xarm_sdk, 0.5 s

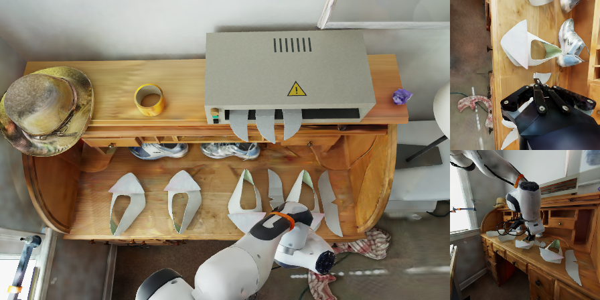R 530 -288 253, 45 32 -83, 85 13 51, 3. Camera 335 -145 1435, 34 8 -94, 16 -99 -2
arm.set_servo_cartesian([529.7, -287.6, 252.9, 148.4, -12.1, 106.3])
arm.set_gripper_position(32)

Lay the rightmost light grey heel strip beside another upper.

arm.set_servo_cartesian([495.2, -290.0, 198.1, 149.0, -12.3, 106.7])
arm.set_gripper_position(4)
